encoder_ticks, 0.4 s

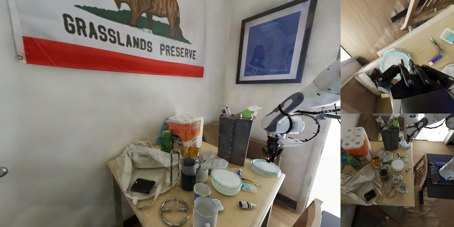R joints -30 25 -11 -117 9 142 -19, 448 -391 108, 1 1 -100, 48 88 1, 25. Camera 262 582 563, 77 -60 -20, -61 -79 2
1703,2331,1922,711,2145,3664,1829,25

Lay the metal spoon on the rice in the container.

1739,2247,1960,581,2088,3723,1733,25
